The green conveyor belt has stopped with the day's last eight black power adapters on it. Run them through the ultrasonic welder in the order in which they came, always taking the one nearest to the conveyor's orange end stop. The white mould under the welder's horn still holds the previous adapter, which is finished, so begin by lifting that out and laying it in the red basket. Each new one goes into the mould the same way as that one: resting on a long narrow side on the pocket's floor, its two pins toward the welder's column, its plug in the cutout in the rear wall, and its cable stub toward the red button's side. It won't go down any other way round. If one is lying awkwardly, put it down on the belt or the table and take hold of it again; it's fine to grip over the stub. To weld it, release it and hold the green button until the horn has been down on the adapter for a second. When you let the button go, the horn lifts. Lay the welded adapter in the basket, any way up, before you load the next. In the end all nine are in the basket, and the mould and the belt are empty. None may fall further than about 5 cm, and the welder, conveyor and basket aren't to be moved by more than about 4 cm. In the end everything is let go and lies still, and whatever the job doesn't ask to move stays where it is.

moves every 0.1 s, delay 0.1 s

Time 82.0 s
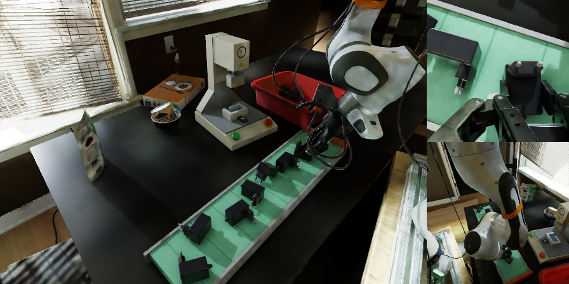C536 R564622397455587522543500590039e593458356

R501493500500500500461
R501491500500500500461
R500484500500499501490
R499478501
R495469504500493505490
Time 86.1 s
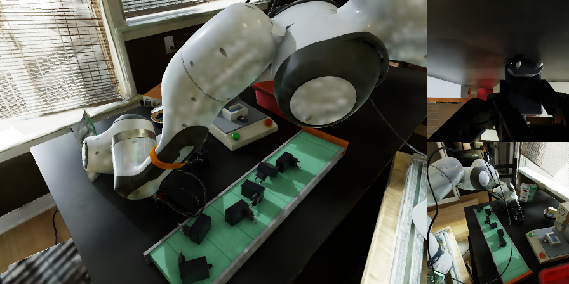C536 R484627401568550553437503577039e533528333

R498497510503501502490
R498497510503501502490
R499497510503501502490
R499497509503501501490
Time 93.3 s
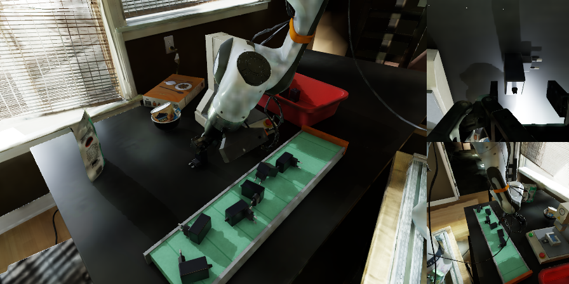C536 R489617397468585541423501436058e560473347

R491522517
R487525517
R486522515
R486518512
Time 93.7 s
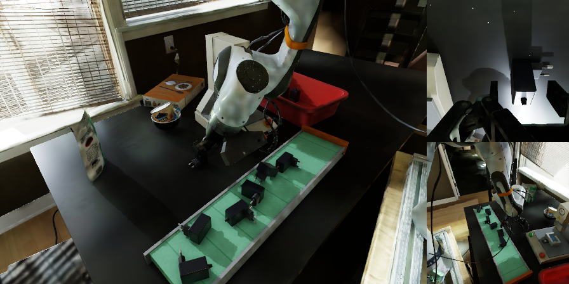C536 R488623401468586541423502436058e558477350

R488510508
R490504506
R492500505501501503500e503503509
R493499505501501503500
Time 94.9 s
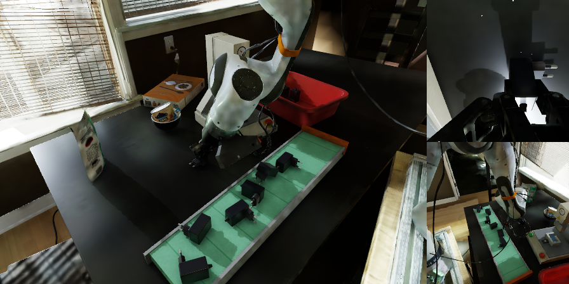C536 R485625403466585542423500437028e557480354

R500501499500500500472
R501501499500500500472
hold
hold
R501497499
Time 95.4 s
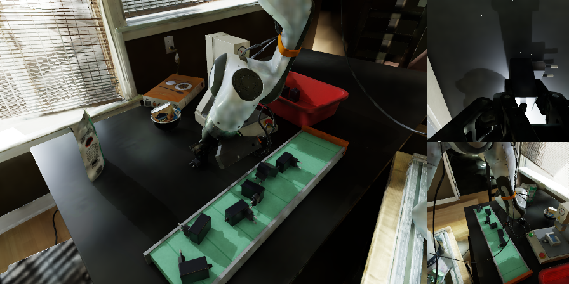C536 R485625403466584542423500437028e557480354

R501494499
R501485500500501500490
R502477500500502500490
R508470504503512503490
R513465506505520504490
R523466508507529505490
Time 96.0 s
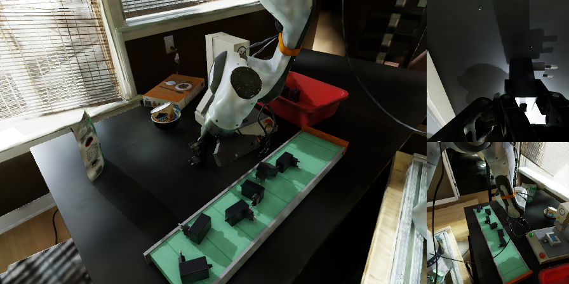C536 R485621406469582548415499447028e558477351

R530469508507535504490e516469474
R536472506506538502490
R540475506503539500490
R542476505499538497490
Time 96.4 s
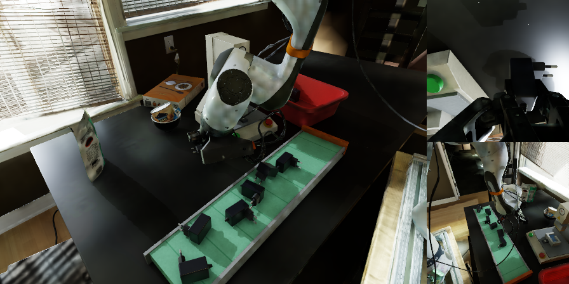C536 R491616409484578560402497478028e560473347

R543476504496537495490
R545477503491536494490
R546477502487536494490
R549479502481535496490
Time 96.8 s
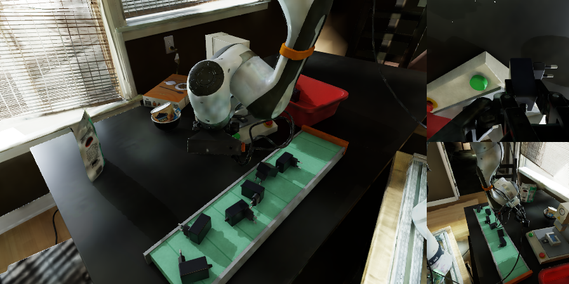C536 R501613411511581557402500519028e563470346

R551479503477534498490
R552479505472532502490
R552479505470530504490
R553480505468528509490
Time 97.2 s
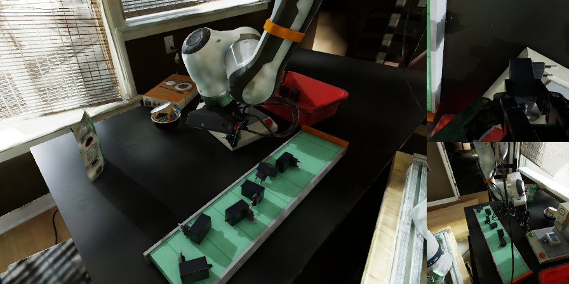C536 R516609413528592528415509553028e570466351

R554480504467526512490
R556481505467523517490
R557481505467521521490
R558481507469518527490
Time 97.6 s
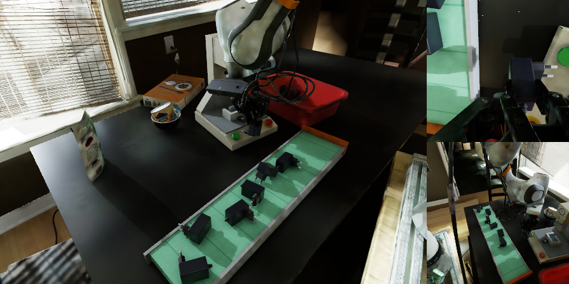C536 R535606418514598485433521571028e585464361

R557481510471517530490
R552482518475516535490
R546482524478515537490
R527483538482514540490
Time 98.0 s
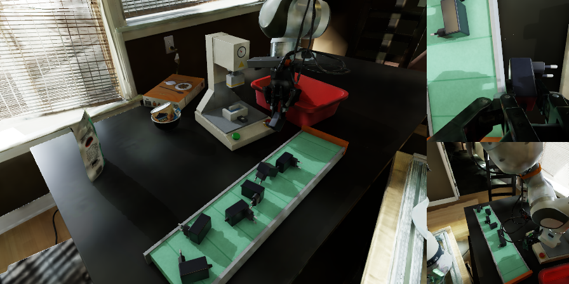C536 R555603424479589460440521578028e600465369

R509486551484514542490
R476492564489512541490
R451497573492511538490
R429500573495508531490
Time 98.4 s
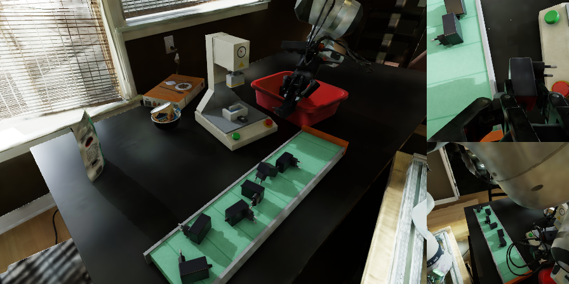C536 R556600438447572455446512583028e608473379

R418501570497506526490
R421501560499504520490e484564539
R429500552499504516490e480558530
R446502540499503511490
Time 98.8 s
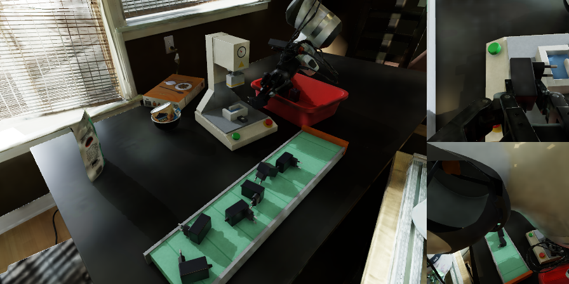C536 R534602454432559457448502585028e608489391

R458502531499502508490
R471502523499502506490
R480501517499502505490
R487499513499502504490
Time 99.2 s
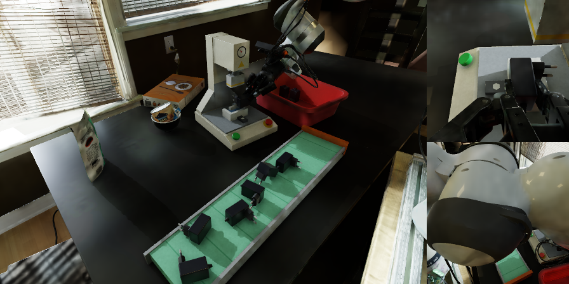C536 R525605459429556456448500585028e605498395

R490497510499502503490
R491495508499502503490
R492494507499502502490
R492493506499502502490
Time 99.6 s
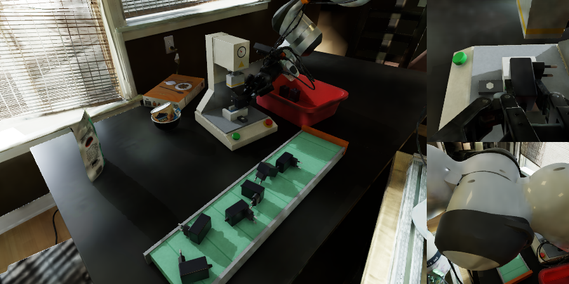C536 R524606461429555456448500585028e604501396

R493493505
R494493505
R494494505
R495495504
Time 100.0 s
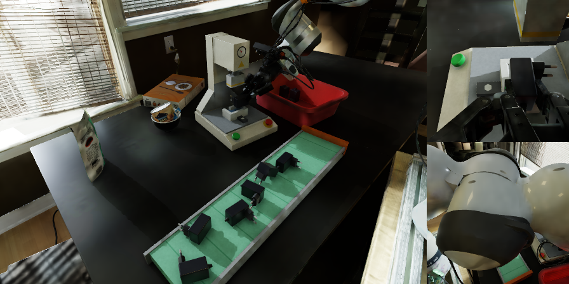C536 R523605461428554457448500586028e604501396

R498498503
hold
hold
hold
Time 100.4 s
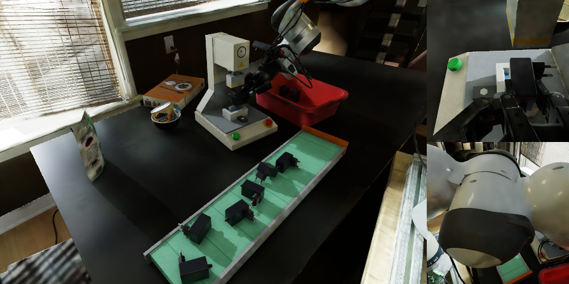C536 R522604462427554457449500586028e603501396

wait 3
R498500499500499500490
R497501498
R493503495500497500490
R489505492500496500490
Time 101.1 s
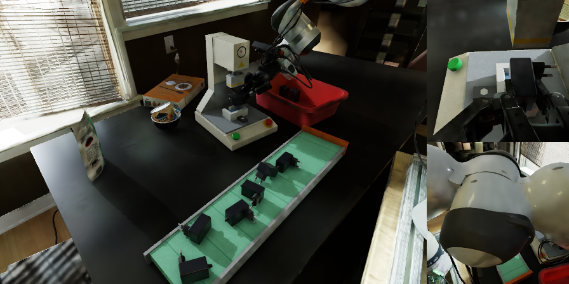C536 R521604461428553456448500586028e602502396

R489506492500496500490
R491506493500497500490
R495505496
R499503499
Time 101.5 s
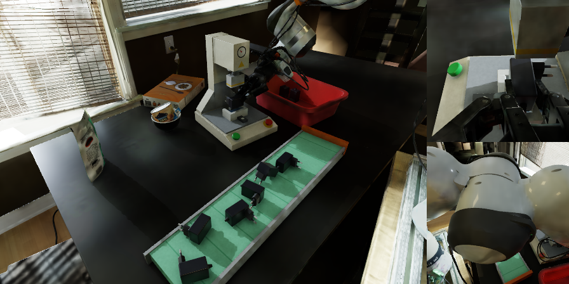C536 R518606459428553454446500584028e601503396

hold
R502500501
R502500500
R502500500
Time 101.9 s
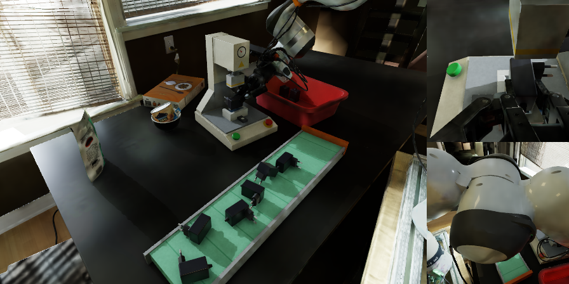C536 R518606459428553454446500584028e601504396

R502502499
R502504499
R502507500
R501511501
R500513501
R499515501
R498513500
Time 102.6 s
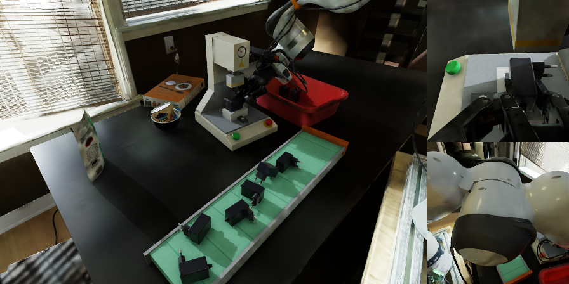C536 R517608459428552454446501584028e601506397

R498513501
R498511501
R498509502503499499490
R499506502503499499490
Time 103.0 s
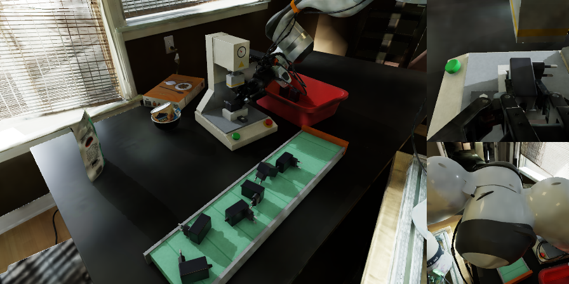C536 R517610459428551453446502584028e600507397

R499504502503499499490
R499504502503499499490
R499504502503499499490
R499504502503499499490
R499504502
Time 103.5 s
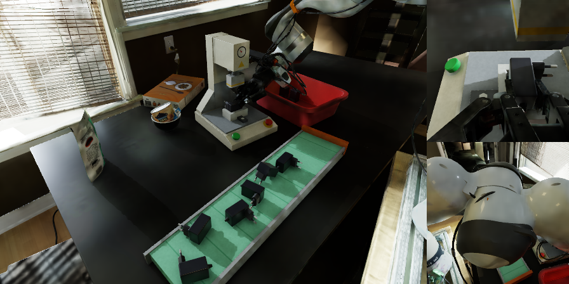C536 R517610459429552453445501584028e600508397

R499504502
R499504502
R499504502
R499504502
R500502501500501500520
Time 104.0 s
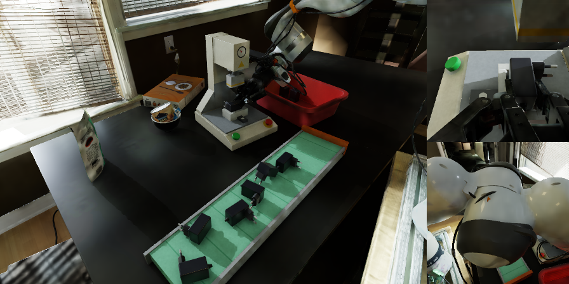C536 R517610459429552453445500583028e600508397

R501499500499501500520
R501499500499501500520
R501498498499500500512
R504495500
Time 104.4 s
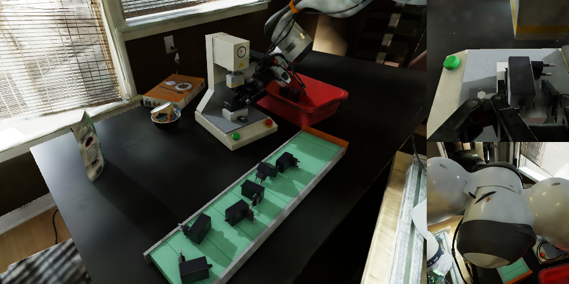C536 R517611459429553453445500584048e600508397

R508492503
R518485507
R529479510
R543477498
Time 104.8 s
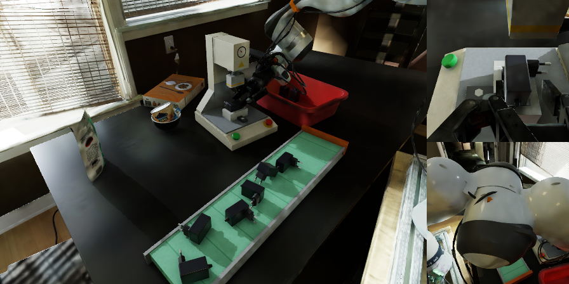C536 R520609463429554455446499584047e602506397

R554475483497500500500
R560477459498499498460
R562479438499499497460
R553482419500499495460
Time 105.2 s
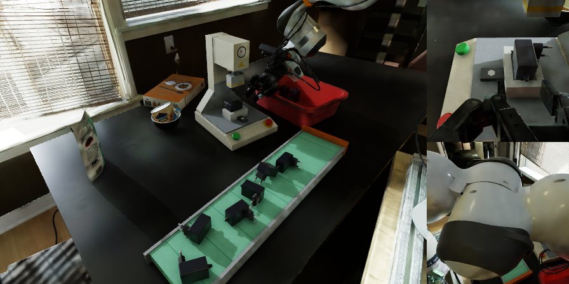C536 R535607458429554455446499584030e607497394

R544486408502499493466
R521493400504500490475
R502499397506501488484
R475506411510502484493
